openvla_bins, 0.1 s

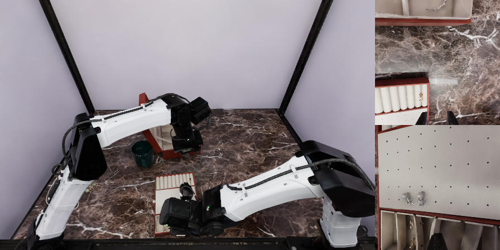R -29 313 596, -36 43 83, 93 18 31, 2. L 15 109 688, 20 66 73, 96 -28 -1, 21. Camera 652, 0 -76 -65

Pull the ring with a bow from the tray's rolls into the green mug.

128 128 128 128 128 128 0 128 134 126 125 127 132 57
